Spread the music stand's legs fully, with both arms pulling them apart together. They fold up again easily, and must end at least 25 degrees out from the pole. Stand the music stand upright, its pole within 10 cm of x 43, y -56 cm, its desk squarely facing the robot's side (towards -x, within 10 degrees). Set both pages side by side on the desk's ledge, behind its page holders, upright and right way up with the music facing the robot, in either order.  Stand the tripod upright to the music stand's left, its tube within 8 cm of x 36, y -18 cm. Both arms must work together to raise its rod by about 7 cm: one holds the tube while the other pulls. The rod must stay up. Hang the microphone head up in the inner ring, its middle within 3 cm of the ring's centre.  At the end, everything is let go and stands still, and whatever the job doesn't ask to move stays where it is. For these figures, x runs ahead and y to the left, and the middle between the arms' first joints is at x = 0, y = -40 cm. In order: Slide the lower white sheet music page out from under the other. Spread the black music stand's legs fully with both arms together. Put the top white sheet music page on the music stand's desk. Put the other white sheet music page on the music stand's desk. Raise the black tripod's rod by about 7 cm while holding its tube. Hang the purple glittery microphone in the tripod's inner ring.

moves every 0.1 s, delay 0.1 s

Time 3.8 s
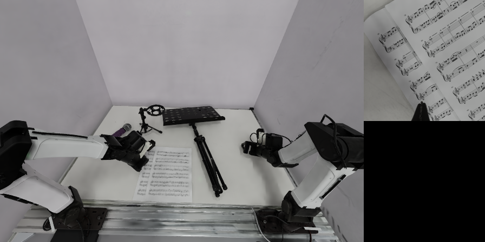C541 R603665384494562578402483506094 L458659350525591533580500440000

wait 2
L500507500
L500515500
L500521500
L500525500
L499524499
L501521500
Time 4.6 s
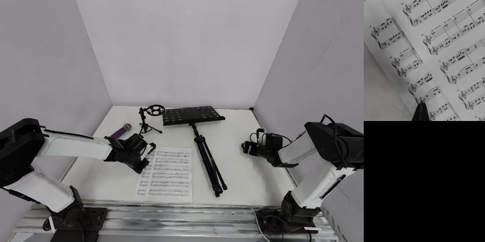C541 R603665384494562578402483506094 L457666350522592531580501440000

L502515501503500497500
L502511501503500497500
L499508500502500498500
L497508499
L488508497
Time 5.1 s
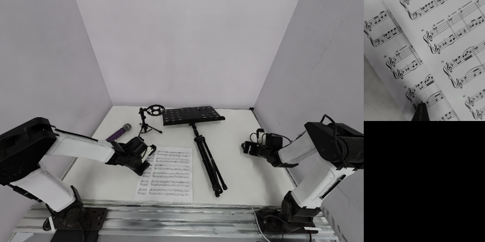C541 R603665384494562578402483506094 L458668351524591533580500441000

L480507495500499500500
L474508493
L469508492
L469508491498500502500
L473509490498501503500
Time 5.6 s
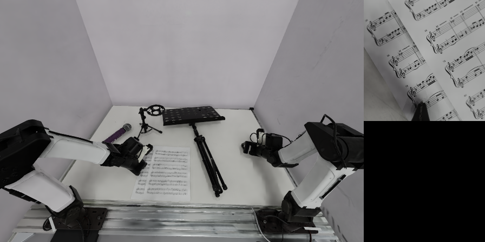C541 R603665384494562578402483506094 L453668352526590536582499443000

L478509489497501503500
L481509488497502503500
L481508488497502503500
L480508488497501502500
L479508488497501502500
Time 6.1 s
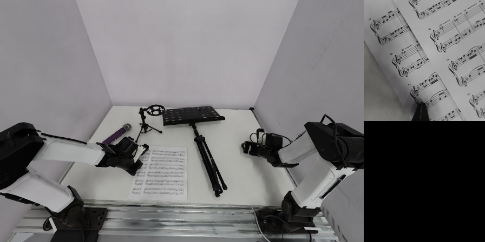C541 R603665384494562578402483506094 L449668352525590537583500444000

L481509488497501502500
L485508488497502503500
L489508488497503503500
L490508489497503503500
L490508489497502502500
